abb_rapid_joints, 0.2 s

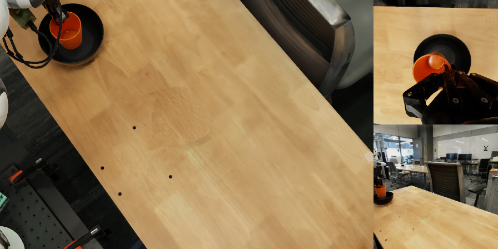R joints 25 23 16 -114 -14 131 49, 451 374 136, -2 -11 -99, -2 99 -11, 7. Camera 289 -360 1478, 18 23 -96, 79 -61 0
MoveAbsJ [25.4,23.2,16.2,-114.1,-13.8,131.4,48.7], vmax, fine, tool0;
g_MoveTo 6.5;

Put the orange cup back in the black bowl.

MoveAbsJ [27.6,31.2,14.0,-110.1,-18.1,135.2,53.0], vmax, fine, tool0;
g_MoveTo 0.0;
